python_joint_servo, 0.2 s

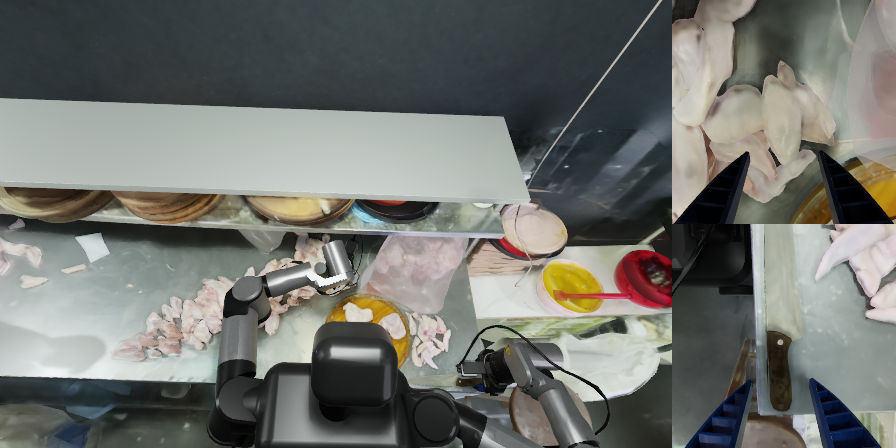R joints 69 -77 -55 -126 81 -71 1, 137 -438 76, 1 18 -98, 100 1 1, 45. L joints -83 27 -63 -80 -117 -83 -142, 465 -26 68, 30 -10 -95, -30 -96 0, 55. Camera -97 18 1280, 55 -1 -84, 2 -100 2
right.servo_j([1.198, -1.343, -0.963, -2.207, 1.413, -1.241, 0.016])
right.gripper.move(0.045)
left.servo_j([-1.443, 0.466, -1.103, -1.396, -2.050, -1.454, -2.475])
left.gripper.move(0.055)

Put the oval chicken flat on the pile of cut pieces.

right.gripper.move(0.046)
left.servo_j([-1.436, 0.457, -1.113, -1.374, -2.057, -1.435, -2.464])
left.gripper.move(0.044)
